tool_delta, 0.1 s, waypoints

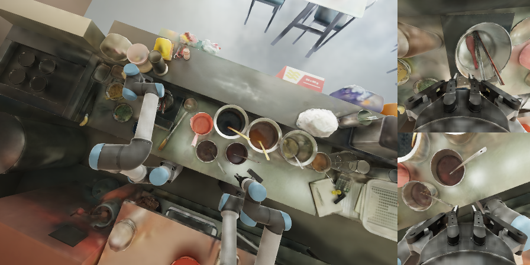R 268 992 -179, -1 100 2, 74 2 -67, 34. L -379 1057 402, 0 98 -19, 89 -8 -44, 28. Camera 1257, 0 99 13, 100 0 0

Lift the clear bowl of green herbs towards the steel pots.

R500501499500500501501 L481482478493505494499
